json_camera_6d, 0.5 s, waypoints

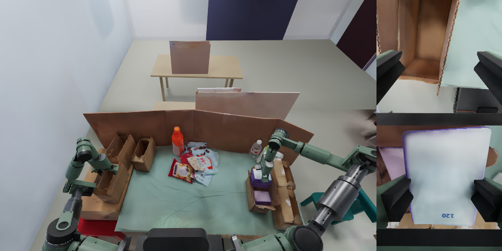R 459 311 1083, 12 67 74, 11 -75 66, 59. L -485 294 1060, 1 66 76, 100 -4 2, 75. Camera 1254, -1 -67 -75
{"right": {"position": [0.459, 0.311, 1.083], "rotation": [-0.987, 0.003, 0.162, 0.105, -0.746, 0.658], "gripper": 0.059}, "left": {"position": [-0.485, 0.294, 1.060], "rotation": [-0.043, -0.754, 0.655, 0.999, -0.039, 0.020], "gripper": 0.075}}

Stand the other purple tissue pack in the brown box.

{"right": {"position": [0.476, 0.337, 1.105], "rotation": [-0.994, -0.073, 0.077, 0.106, -0.743, 0.661], "gripper": 0.018}, "left": {"position": [-0.483, 0.295, 1.060], "rotation": [-0.043, -0.755, 0.655, 0.999, -0.039, 0.021], "gripper": 0.075}}
